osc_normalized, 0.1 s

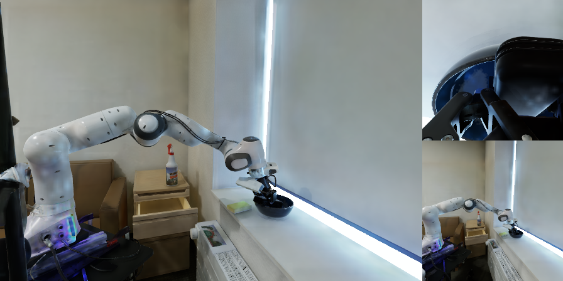R 593 -627 106, 31 -17 -94, 46 89 -1, 55. Camera -390 -822 528, 88 45 -12, 45 -89 2

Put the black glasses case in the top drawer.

[0.001, -0.001, 0.078, 0.000, 0.000, 0.000, 0.66]
